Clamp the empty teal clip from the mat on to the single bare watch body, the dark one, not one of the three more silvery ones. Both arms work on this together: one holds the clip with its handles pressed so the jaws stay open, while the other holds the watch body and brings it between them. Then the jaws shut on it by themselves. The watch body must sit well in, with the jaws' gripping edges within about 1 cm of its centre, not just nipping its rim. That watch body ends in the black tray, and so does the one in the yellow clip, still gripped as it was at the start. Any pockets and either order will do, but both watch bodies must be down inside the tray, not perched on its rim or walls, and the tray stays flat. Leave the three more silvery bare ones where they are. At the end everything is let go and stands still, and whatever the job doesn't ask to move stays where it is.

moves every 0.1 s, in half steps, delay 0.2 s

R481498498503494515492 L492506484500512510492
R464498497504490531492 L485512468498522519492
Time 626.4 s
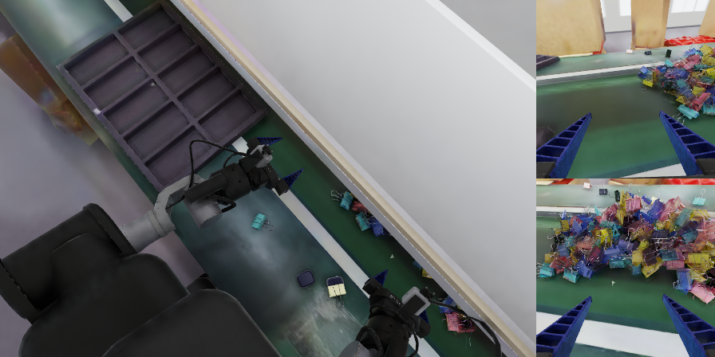C573 R584734253552559562576501435104e503698166 L516730339582524552553503415104e404695266

R465492493504490534490 L481512460498526522493
R462490496507488533494e565480457 L481512457500528523500
R465494493504488534493e565478457 L478514457499528524495
R462498493502488532495 L479514455497528523500
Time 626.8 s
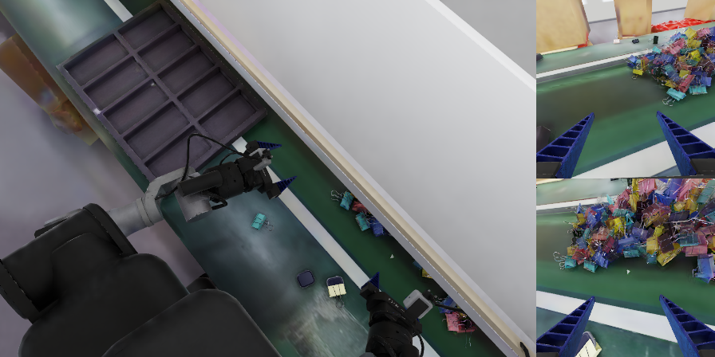C573 R575733253530566569578525442092e511696162 L512733332585537537536509407094e395689277

R461496495504490534493 L482512458498528522495
R463496492506488535494 L484510459500528523500
R465496493506488535492 L482510458500528523500
R465498493503490535495 L482510458500528523500
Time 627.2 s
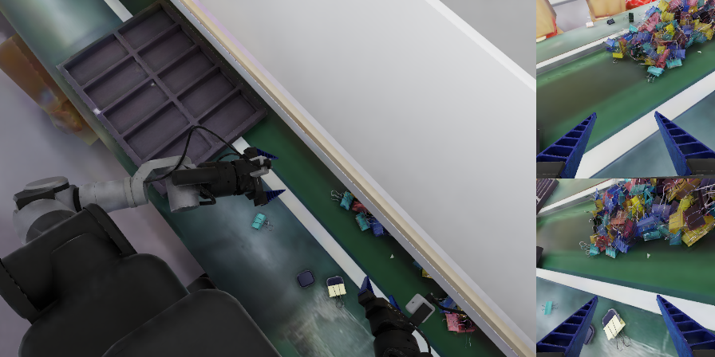C573 R566733252505568573574547451084e520693158 L507736323583553519516512402088e389679292

R462496493504488534493 L481512460500528523494
R462496493506488535495 L482512458498528522494
R463496492504490537493 L479512458500528523494
R462496493503490535495 L480512461500528523500
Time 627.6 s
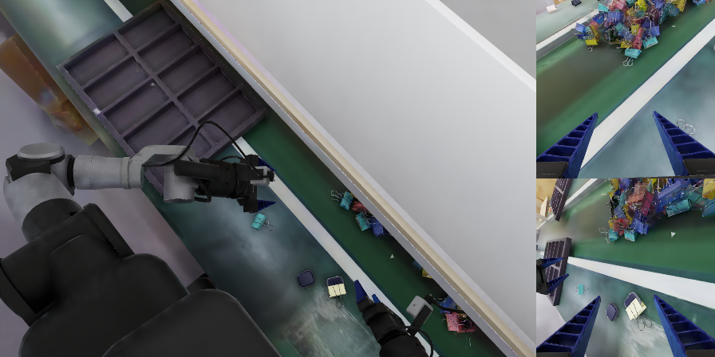C573 R558732251484565575564564458077e525692158 L504738315576565505496511401084e389670304

R464496494504488534492 L481510460498528522500
R461496495506488535494 L480510461500528523500
R464498494504490534493 L481510462500528523494
R467498494504490531495 L485510468498524519494
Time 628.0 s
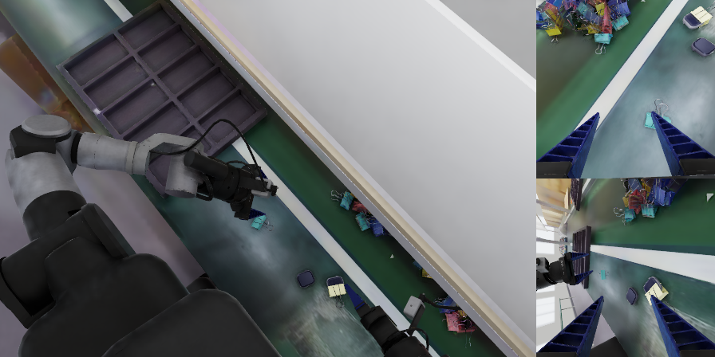C573 R549730250461554574548581466068e529691161 L499741307563577490475508404079e394662314

R476496499503492522500e520490503 L489508479500516513500
R483498499502496517494e521490496 L490506484501510508500
R487500497501496511495 L491504483499508507500
R487502497500496510500 L492504484498508506500
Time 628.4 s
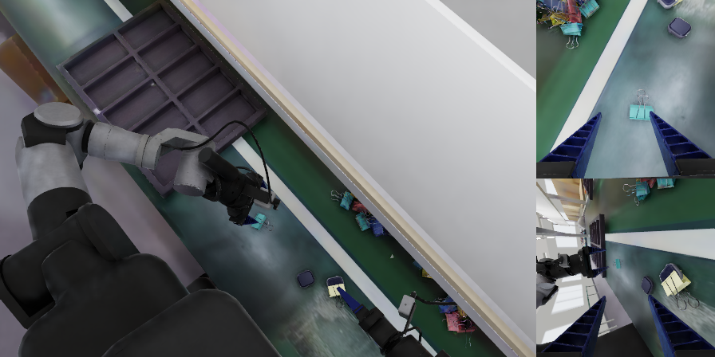C573 R543729249447543573533590471062e532690164 L496743301551584481460503408074e400660318

R488498499501496508500 L494504485499506504500
R490498500501496508500 L494506488502504504500
R490498500503496510500e517490495 L494504485500506503500
R490498500503498510500e516488492 L494502488499506504500
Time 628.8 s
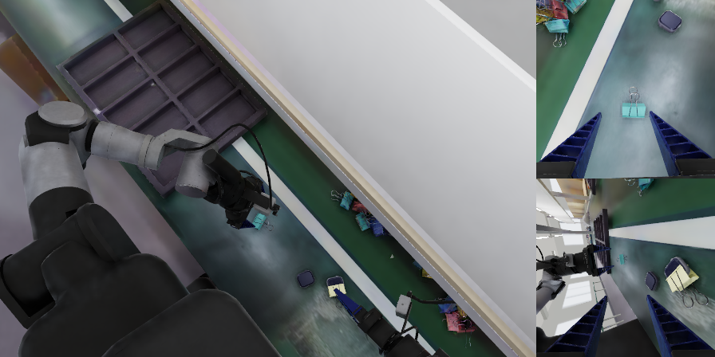C573 R541729249442539572527592472059e534689164 L494744298547586478456501410074e401660319

R494504495498498506500 L495502491
R496500499 L499500494
L498502496
hold
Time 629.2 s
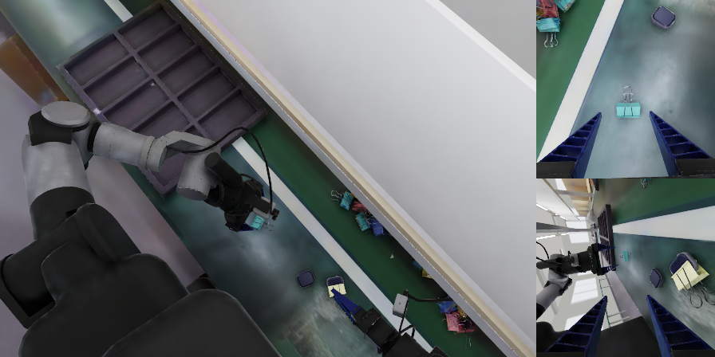C573 R539729249439535571523594474059e536688164 L493744296545586477453500412074e402661319

hold
L502522494499502502495
L507542491499502502495
L508540493
L507532495
L505524497501500498492
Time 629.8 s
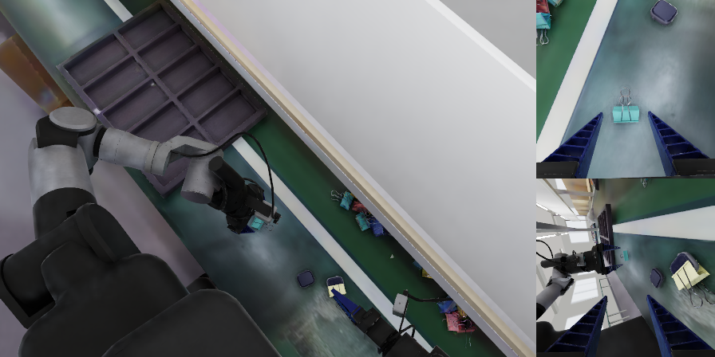C573 R539729249439535571523594473059e536688164 L494751294544587476453500412069e404665318

L502518497500500500492
L498510499500500500471
L500504500500500500475
L500500500500500500487
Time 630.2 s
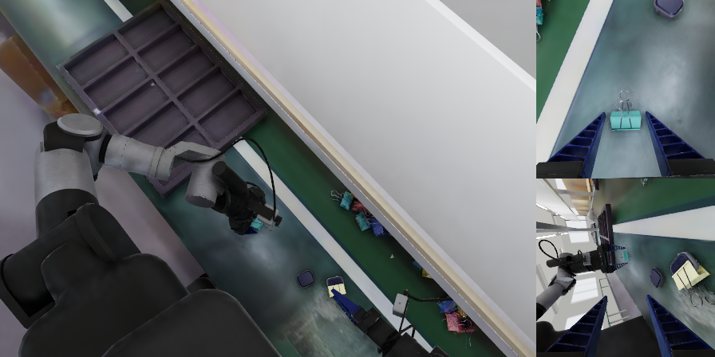C573 R539729249439535571523594473059e536688164 L495754294544586476453500412056e405668316

L500500500500500500495
L500500500500500500495
L500500500500500500495
L497478498500502500505
L497456495500504500500
L523442475500510500500
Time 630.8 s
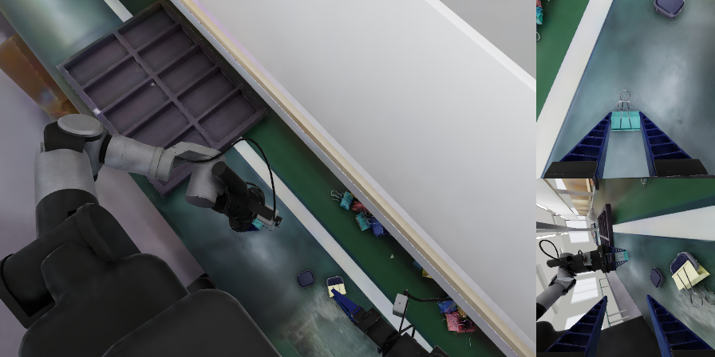C573 R539729249439535571523594473059e536688164 L494753293544587476452500412042e406667317

L547438453500516500500
L561454446500516497500
L555476449501514498500
L551484451501514498500
